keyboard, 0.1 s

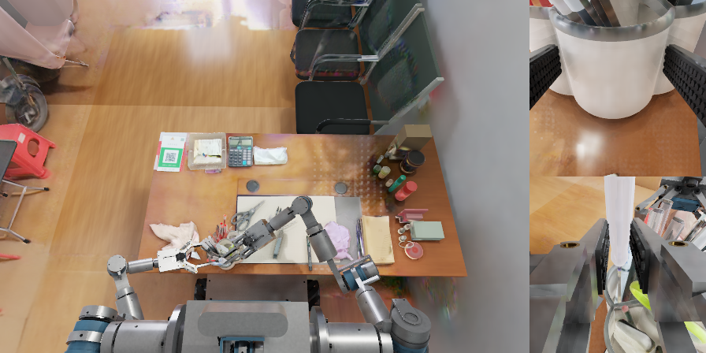R -143 1209 202, -76 49 -43, -50 -2 86, 15. L -215 1314 246, 91 34 24, 26 0 -97, 74. Camera 1365, 0 91 41, 100 0 0

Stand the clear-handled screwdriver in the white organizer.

R> f1 x15 L> x19
